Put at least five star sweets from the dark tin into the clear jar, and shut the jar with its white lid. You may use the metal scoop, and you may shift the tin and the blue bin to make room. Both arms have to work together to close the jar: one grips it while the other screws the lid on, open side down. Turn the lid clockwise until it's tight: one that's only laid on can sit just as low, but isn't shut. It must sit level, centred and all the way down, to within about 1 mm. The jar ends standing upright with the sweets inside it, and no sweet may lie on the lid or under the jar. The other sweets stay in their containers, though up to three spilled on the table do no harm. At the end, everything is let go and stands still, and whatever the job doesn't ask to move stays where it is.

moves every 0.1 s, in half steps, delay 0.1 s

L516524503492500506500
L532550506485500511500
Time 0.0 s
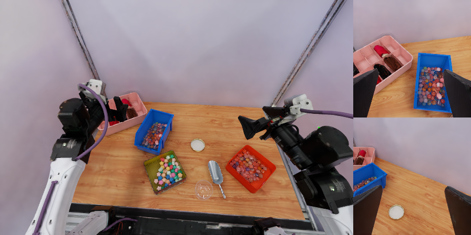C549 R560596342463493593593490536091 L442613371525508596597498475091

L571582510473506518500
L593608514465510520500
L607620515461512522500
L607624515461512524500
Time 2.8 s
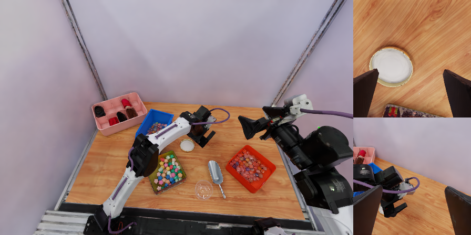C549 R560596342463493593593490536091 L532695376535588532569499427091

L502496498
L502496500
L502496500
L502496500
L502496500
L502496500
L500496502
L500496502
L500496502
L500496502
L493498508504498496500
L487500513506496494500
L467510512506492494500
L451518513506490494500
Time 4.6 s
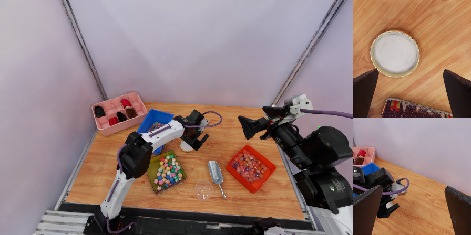C549 R560596342463493593593490536091 L522699374534588533571498430091

L469534516506492496500
L483546511504494496500
L489552511502496498500
L489554509500496500500
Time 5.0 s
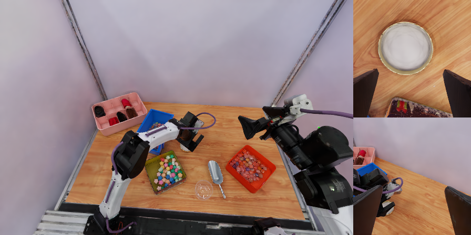C549 R560596342463493593593490536091 L518703374534587535573498432091

L491554515
L495556518494496504500
L501556524494496504500
L506558530494496506500
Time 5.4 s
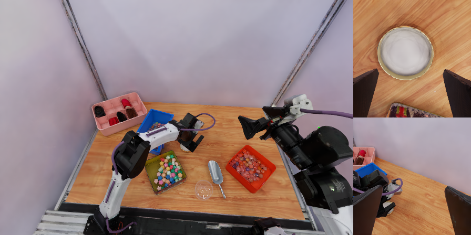C549 R560596342463493593593490536091 L520705376536586536573498432091

L504552528494496504500
L500544524496496504500
L493542514494496504500
L487546509494496506500
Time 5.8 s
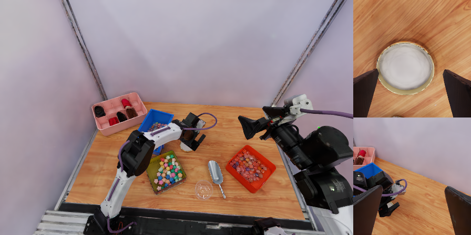C549 R560596342463493593593490536091 L522707379536586537573498432091

L484546507492496506500
L484544505492496506500
L484542505494496506500
L484540505494496506500
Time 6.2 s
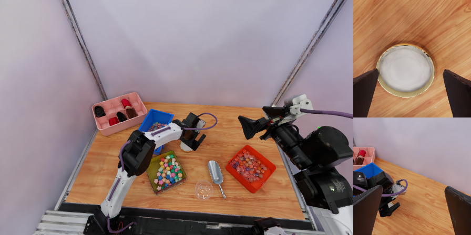C549 R560596342463493593593490536091 L523708379536586536573498432091

L482540505494496506500
L484538505494496504500
L484532503494496504500
L484530503494496504500
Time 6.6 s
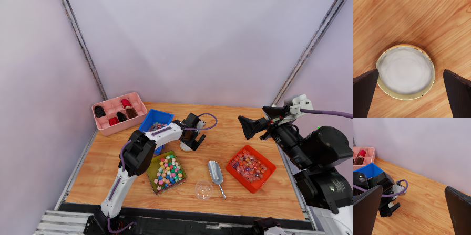C549 R560596342463493593593490536091 L523709380536586536574498432091

L486530501494498504500
L488530497494498504500
L496506494
L497504490
